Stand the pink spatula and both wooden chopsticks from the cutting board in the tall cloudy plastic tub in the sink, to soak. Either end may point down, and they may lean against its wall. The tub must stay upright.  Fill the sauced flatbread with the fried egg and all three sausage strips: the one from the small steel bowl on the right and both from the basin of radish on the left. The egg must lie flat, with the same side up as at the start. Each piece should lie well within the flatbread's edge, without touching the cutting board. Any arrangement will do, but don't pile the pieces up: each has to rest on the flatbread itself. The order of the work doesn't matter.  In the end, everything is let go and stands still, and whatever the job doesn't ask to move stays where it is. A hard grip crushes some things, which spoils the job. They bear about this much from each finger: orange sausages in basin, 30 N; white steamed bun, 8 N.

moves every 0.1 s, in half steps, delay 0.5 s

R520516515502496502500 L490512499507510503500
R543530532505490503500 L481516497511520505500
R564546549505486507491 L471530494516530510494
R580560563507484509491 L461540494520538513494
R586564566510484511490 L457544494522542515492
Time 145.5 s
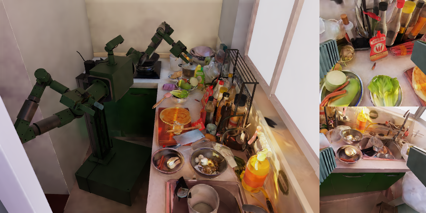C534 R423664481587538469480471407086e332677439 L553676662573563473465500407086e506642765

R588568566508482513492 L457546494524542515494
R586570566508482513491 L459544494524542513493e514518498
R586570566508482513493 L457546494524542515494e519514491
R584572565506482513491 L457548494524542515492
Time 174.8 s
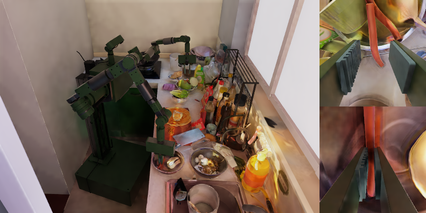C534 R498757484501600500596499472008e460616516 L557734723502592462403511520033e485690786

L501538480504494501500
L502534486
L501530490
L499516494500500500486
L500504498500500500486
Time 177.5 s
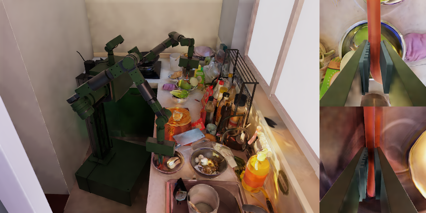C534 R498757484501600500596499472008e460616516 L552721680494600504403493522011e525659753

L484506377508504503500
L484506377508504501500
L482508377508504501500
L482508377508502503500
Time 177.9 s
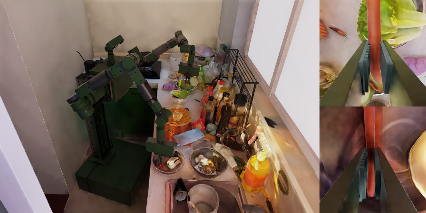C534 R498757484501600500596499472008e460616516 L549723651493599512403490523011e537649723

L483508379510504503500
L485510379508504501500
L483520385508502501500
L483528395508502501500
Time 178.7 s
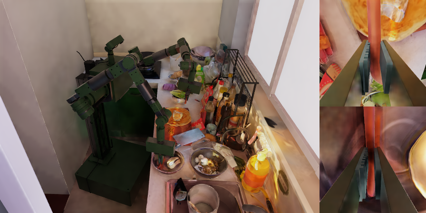C534 R498757484501600500596499472008e460616516 L543726598491597524404485525011e536648664

L496552488
L499538496
L500518500
L498504500
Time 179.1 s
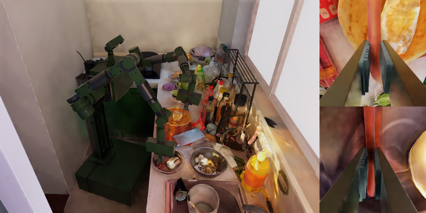C534 R498757484501600500596499472008e460616516 L540739584491596526405484525011e532656647

hold
hold
hold
R500470500 L500500500500500502514
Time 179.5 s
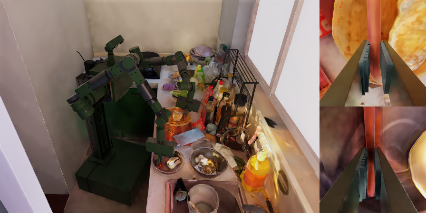C534 R498757484501600500596499472008e460616516 L540747583490596526405484525011e531661644

R500440500 L502500500500500502512
R501408508 L500498500
R502386516
R511418561498498498493 L500472500500498498500
R515454603498496498493e461474564 L498446500498496498500
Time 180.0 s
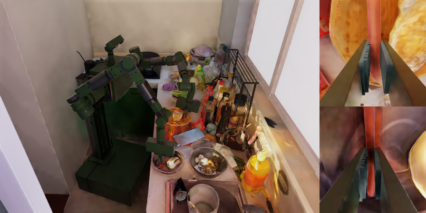C534 R498756484501600500596500472008e458615517 L540747583490596526405483525015e532662644

R514480623500494500493e470486561 L501420520493492497500
R514494625500492500493 L504404542490486497500
R514498627500494500493 L515430577487486496500
R514498627500494500493e483504561 L523462606489486495500
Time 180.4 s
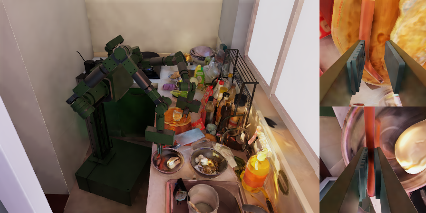C534 R498737488501600500596499472008e449606523 L540746583490596526405484525023e532661645

R514498625500494500493e483504551 L525476616489484495500
R512498626500494500493 L527482617487484496500
R512498626498494500493 L527484617487484496500
R514498627500492500493e504504497 L525486618489484495500
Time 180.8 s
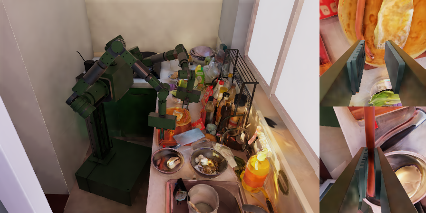C534 R500733514500600500597500475008e443604538 L540731590491597520403487519023e534650657

R514498625500492498493e515508490 L525486616489486495500
R512500628500494500493 L525486618487484496500e487524647
R512502626500492500493 L525484618487484496500e476530645
R514504625500492500493 L525486620489484495500
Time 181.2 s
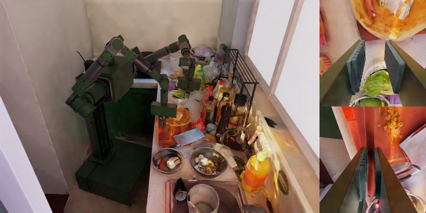C534 R503733542500600500597500478008e441605549 L545726614492599511401491509023e540645688

R512522609502494500493e565550476 L523486618489484495500
R508542596 L523486618488484498500
R505560560500496502493 L525488618487484496500
R502572528 L523490620489484495500
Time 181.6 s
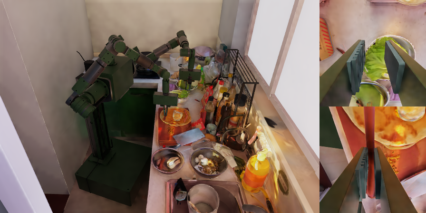C534 R507732570501600500598499482008e444608548 L550723639495600502400495498023e538647719

R500556512 L522514612489484495500
R497538505 L521536602489484495500
R500520500 L512550569492490499500
R502504500 L505556536496494501500
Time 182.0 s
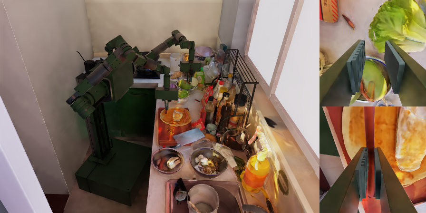C534 R509738591501600500599499485008e456618545 L555720664498600493401497487023e528655747

L502532516
L501506504
hold
hold
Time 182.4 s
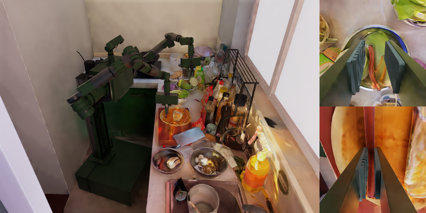C534 R509749594500600500599500486008e464627543 L560726688504599485403500476023e515667767

hold
hold
hold
hold
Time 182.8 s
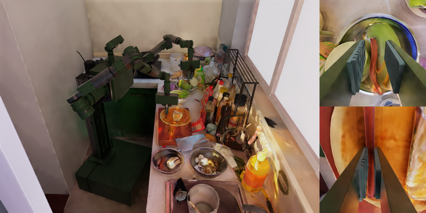C534 R509749594500600500599500486008e465627543 L559730690503599485403499475023e513671770

L502516498500494500500
L503534495500486500500
L502538498500488500500
L500534500500494500500
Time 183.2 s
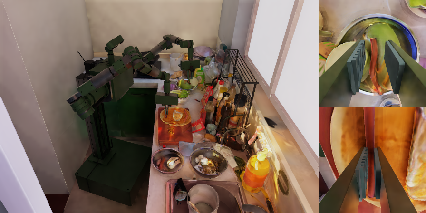C534 R509749594500600500599500486008e465627543 L559730690503599485403499475023e513671770

L500530500
L500526500
L500514500500498500489
L500504500500498500489
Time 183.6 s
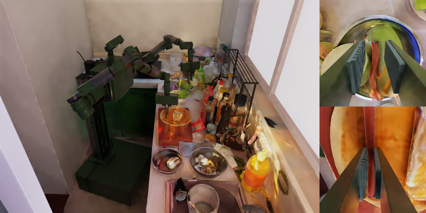C534 R509749594500600500599500486008e465627543 L560734689504599485405499469023e513672770

L500502500500500500490
L498502500500500500493
hold
hold
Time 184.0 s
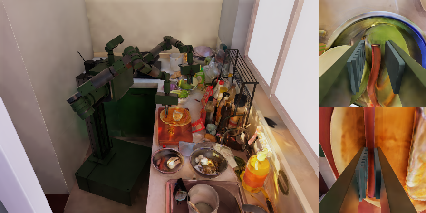C534 R509749594500600500599500486008e465627543 L560740689505599485405499467019e513673770

hold
hold
R500500500500500500514 L500476500
R500498500500500500513 L500450500
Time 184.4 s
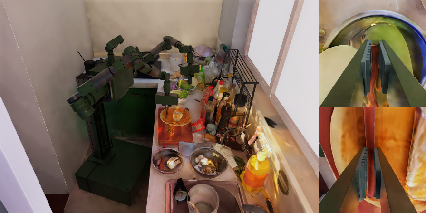C534 R509749594500600500599500486008e465627543 L560740689505599485406499467008e513673770

R500498500500500500505 L496428488508518501500
L490414475514536502500
R500472500 L474436435512534500500
R500446500 L460466403510526501500
R502418486502506498500 L454488393508518501500
R504398473503514495500e443428484 L454502389506512501500
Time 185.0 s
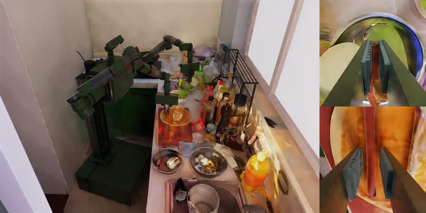C534 R509749594500600500599500486021e464627543 L560734689504599486405499469008e514671769

R511424438507532491509e432420479 L454506389504510501500
R515458407508548487509 L452506390504510501500
R515478395508552487510 L452504390504512499500
R513492395508552487508e437448501 L452504390504512499500
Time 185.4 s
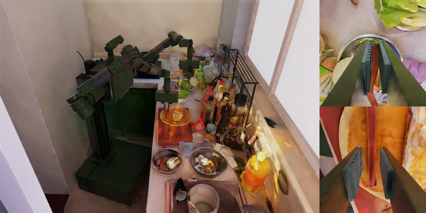C534 R509742594500600501599500485020e462623541 L554723674501600494400500490008e524659755

R513494397510554486509e434454532 L452506388506510501500
R515494395510554484507 L452506388506510501500
R515494395508552485510 L452506388504510499500
R513496395508552487508e469484525 L452506388504510499500
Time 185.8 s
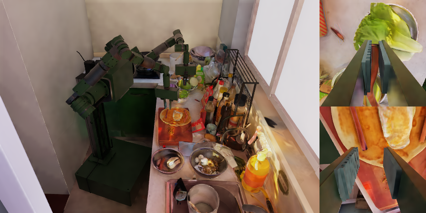C534 R511729579508600505591495459032e450609536 L544723650500600498400500498008e533649734

R513496397510552486509 L450506390504510501500
R513496395510554486507 L450506390504510501500
R513498395510554486509e497500510 L452510392504510501500
R513500393510552486507 L452512392504510499500
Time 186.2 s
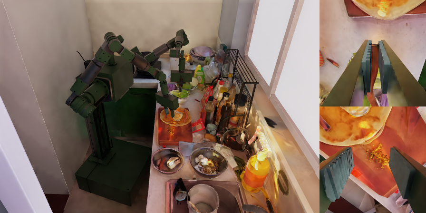C534 R514728556521598507566491426047e439601537 L534724626500600501400500505008e538642708

R513512393508550489506 L456526403504508499500
R515520391508548489500e532516485 L459540413504508501500
R512524413507536491500 L471560438
R507524436505524495500 L480574456
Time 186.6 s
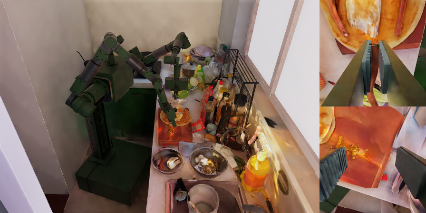C534 R517726530535594502525493403064e435599539 L523725599499600504401499512008e536640678

R504514469502510498500 L486572474
R501504494e508508515 L490568483
Re505506523 L495552493
L498536498
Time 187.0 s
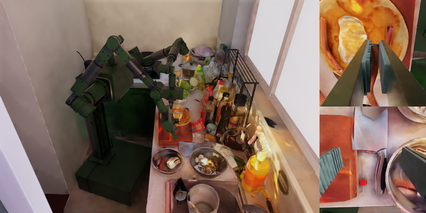C534 R520728510542590495494498400069e438600538 L515732582499600506402498517008e532643658

L500518500
L498504500
hold
hold
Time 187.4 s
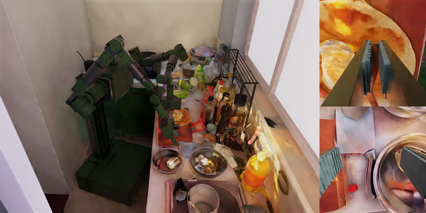C534 R521731504543590493487499401069e442602536 L512746576499600506402498518008e531650650

hold
R472504502501498492494 L500500500500500500510
R444508506500494484494 L500500500500500500510
R412514509499490476486
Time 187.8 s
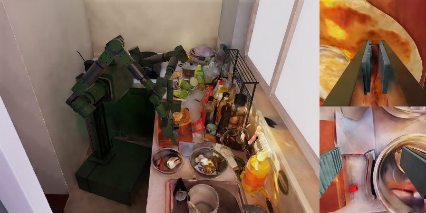C534 R521731504543590493486499401069e442602536 L512750576499600507402498517008e532653649

R391518514500486470487 L500498500
R390532510500488472486 L500474500
R396552511501490476490e530594271 L500454500
R432562508500494486500e557610334 L507426507494500499507
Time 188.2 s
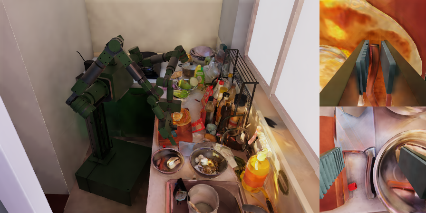C534 R517733504547588494488499401065e440601530 L512750576499600507402498517016e532653649

R462566503 L512406514490500499507
R484538502 L527404531478498503524
R494510501e504514485 L537410545466498505522
Re496504488 L546420556460496506533
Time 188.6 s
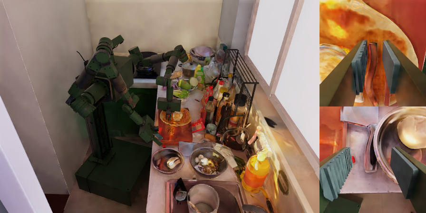C534 R496738507565576498498499400045e435601496 L512747576499600507402498518018e532651651

L549430558458496506525
L540446551466496505524
L532460538476496503514
L517480520488498502500
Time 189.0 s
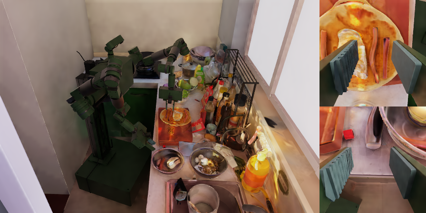C534 R488748508568574499500499400044e445617476 L516726582497600491402498517047e535644670

L507496505
hold
hold
hold
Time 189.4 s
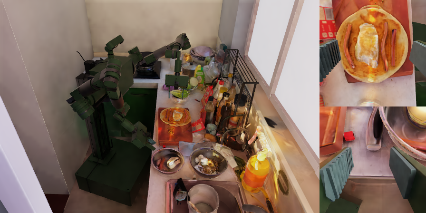C534 R488748508568574499500499400044e444617475 L524714592494595468401499515084e541644696

R514512498497502496493
R528522496495504491493
R528526498495506493493
R526526500495506495494
R522524501
R518522499500500498500e519532491
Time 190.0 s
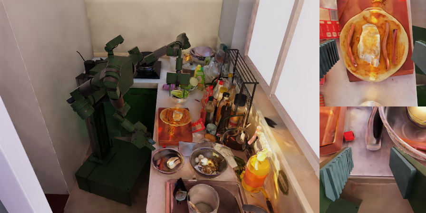C534 R489748507568573499499499400042e445619475 L526713593494593465401499515086e541646702

R516516498e510526488
R514514498
R514514498
R514514498
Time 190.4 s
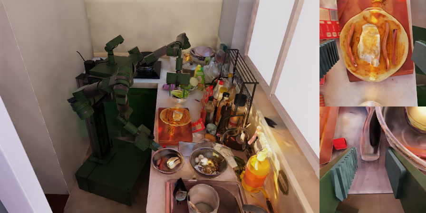C534 R495753507572569493495495400033e454627476 L526713593494593465401499515086e541646702

R508508499500502500477
R502502500500502500477
R500500502500500500483
R500502502500500500483
